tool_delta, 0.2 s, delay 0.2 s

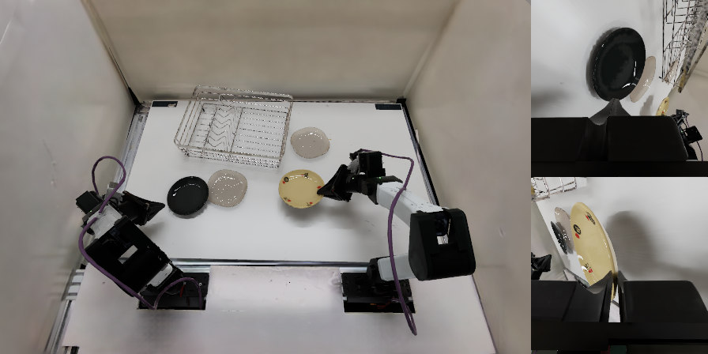R 181 857 455, -59 68 44, 67 71 -21, 5. L -353 859 406, 30 64 71, 41 -76 51, 0. Camera 943, -1 86 51, 100 1 0

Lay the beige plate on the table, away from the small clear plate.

R444491506499499501495 L498499501500499499500
